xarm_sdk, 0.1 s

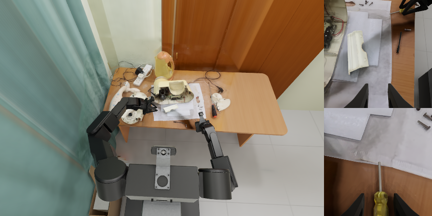R 499 -239 17, 66 22 -72, 32 -95 0, 33. L 540 72 127, 15 -80 -58, -98 -18 0, 22. Camera -139 -5 1194, 54 3 -84, 4 -100 0
right.set_servo_cartesian([499.4, -239.0, 17.2, 179.8, -44.1, 18.9])
right.set_gripper_position(278)
left.set_servo_cartesian([539.7, 71.9, 127.1, -179.6, -54.8, -80.2])
left.set_gripper_position(184)

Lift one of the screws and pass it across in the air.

right.set_servo_cartesian([497.9, -229.2, 53.1, 179.5, -44.9, 18.7])
right.set_gripper_position(293)
left.set_gripper_position(185)
